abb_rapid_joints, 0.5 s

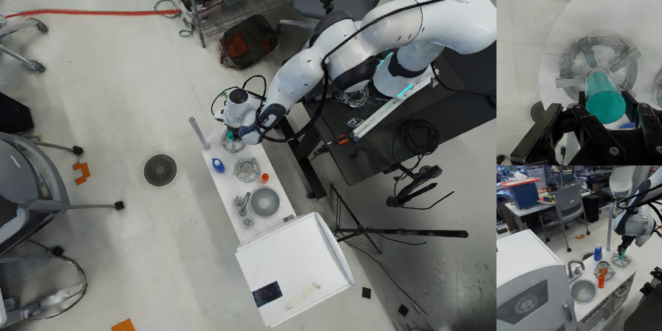R joints 0 81 -10 -77 40 164 -49, 644 -126 82, 14 2 -99, -16 99 0, 49. Camera 742 315 1256, -9 -22 -97, -93 38 0
MoveAbsJ [-0.4,81.4,-9.9,-77.3,39.7,163.6,-48.7], vmax, fine, tool0;
g_MoveTo 48.7;

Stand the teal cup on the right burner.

MoveAbsJ [-0.7,81.8,-9.4,-77.1,39.7,163.9,-48.8], vmax, fine, tool0;
g_MoveTo 8.4;
